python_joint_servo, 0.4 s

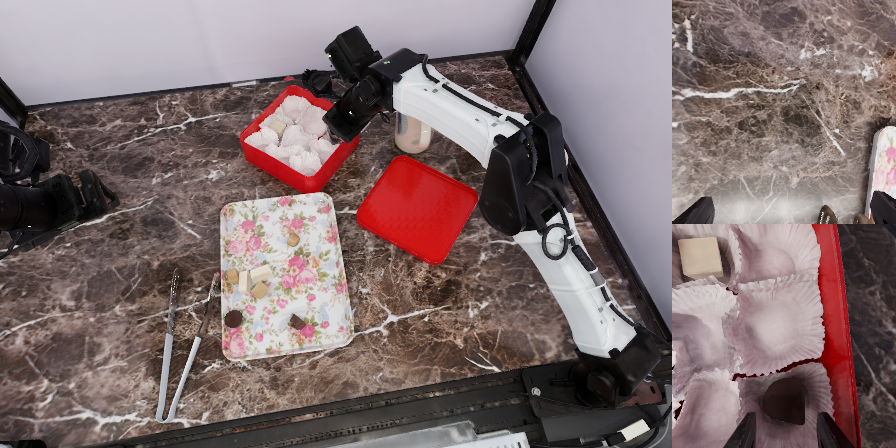R joints 32 150 140 -50 0 -15, 544 -99 58, 44 24 -87, 66 -74 13, 38. L joints -7 86 65 -41 8 -21, 359 331 141, 44 -21 -88, 14 -95 29, 95. Camera -35 4 716, 48 -8 -88, -16 -99 0
right.servo_j([0.556, 2.620, 2.439, -0.865, 0.009, -0.256])
right.gripper.move(0.038)
left.servo_j([-0.124, 1.498, 1.137, -0.717, 0.143, -0.375])
left.gripper.move(0.095)

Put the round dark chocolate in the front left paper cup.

right.servo_j([0.616, 2.419, 2.321, -0.856, 0.012, -0.248])
right.gripper.move(0.037)
